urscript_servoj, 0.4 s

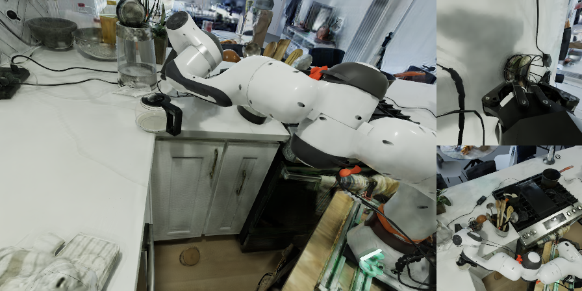R joints 47 73 -76 -65 31 114 157, 798 -25 65, 19 -63 -76, 24 -72 65, 15. Camera 223 631 439, 44 -65 -62, -74 -65 17
servoj([0.8289, 1.2693, -1.3322, -1.1421, 0.5425, 1.9909, 2.7404])
rq_move(209)

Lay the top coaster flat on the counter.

servoj([0.8887, 1.3114, -1.4747, -1.1385, 0.5367, 1.9381, 2.7592])
rq_move(254)
